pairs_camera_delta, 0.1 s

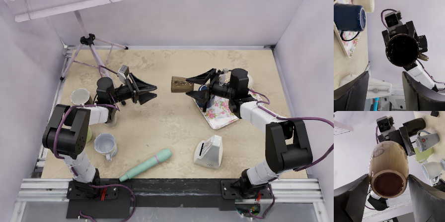R 90 -98 901, -86 -31 40, 2 76 64, 56. L -56 -82 929, 90 -35 26, 5 -51 -86, 46. Camera 966, 0 -47 -88

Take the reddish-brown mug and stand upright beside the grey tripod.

R: position x=-7 y=+7 z=-17 rotation rx=+2.9 ry=-4.3 rz=-1.7 grip=-41 | L: position x=+4 y=-2 z=-9 rotation rx=+1.5 ry=+3.0 rz=-0.5 grip=+1
